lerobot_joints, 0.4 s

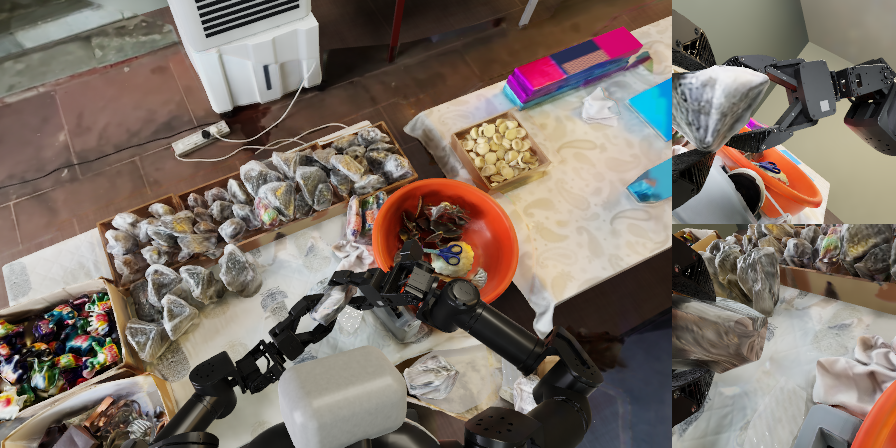R joints -35 -49 53 -111 -155 10 -49, 411 -22 186, 18 66 -73, -50 -57 -65, 64. L joints 3 37 -36 -94 -36 -30 16, 379 -1 193, 60 -80 11, -40 -41 -82, 68. Camera 40 10 1389, 42 -3 -91, -5 -100 1
{"right_j1.pos": -34.9, "right_j2.pos": -49.2, "right_j3.pos": 53.2, "right_j4.pos": -111.4, "right_j5.pos": -155.5, "right_j6.pos": 10.5, "right_j7.pos": -49.1, "right_grip.pos": 69, "left_j1.pos": 2.9, "left_j2.pos": 36.9, "left_j3.pos": -36.3, "left_j4.pos": -94.1, "left_j5.pos": -36.0, "left_j6.pos": -30.2, "left_j7.pos": 15.5, "left_grip.pos": 74}

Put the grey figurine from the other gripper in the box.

{"right_j1.pos": -34.9, "right_j2.pos": -49.2, "right_j3.pos": 53.2, "right_j4.pos": -111.3, "right_j5.pos": -155.5, "right_j6.pos": 10.4, "right_j7.pos": -49.1, "right_grip.pos": 25, "left_j1.pos": 3.0, "left_j2.pos": 37.3, "left_j3.pos": -36.2, "left_j4.pos": -94.4, "left_j5.pos": -35.5, "left_j6.pos": -30.7, "left_j7.pos": 15.1, "left_grip.pos": 100}
